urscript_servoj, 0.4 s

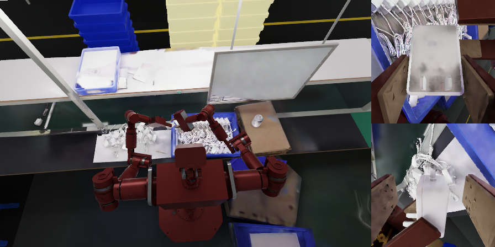R joints 152 -101 -120 -69 43 86 93, 468 71 228, 29 61 -73, -63 -45 -63, 50. L joints 39 104 -84 -81 -47 109 -24, 453 115 224, 1 -77 -64, -30 -61 73, 35. Camera -169 23 1401, 47 -2 -88, -7 -100 -1
servoj([2.6569, -1.7606, -2.0963, -1.1982, 0.7524, 1.5020, 1.6182]) # right
rq_move(83) # right
servoj([0.6893, 1.8215, -1.4576, -1.4213, -0.8181, 1.8944, -0.4112]) # left
rq_move(133) # left

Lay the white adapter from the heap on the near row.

servoj([2.6643, -1.7841, -2.1115, -1.1242, 0.7453, 1.4547, 1.5843]) # right
rq_move(84) # right
rq_move(255) # left
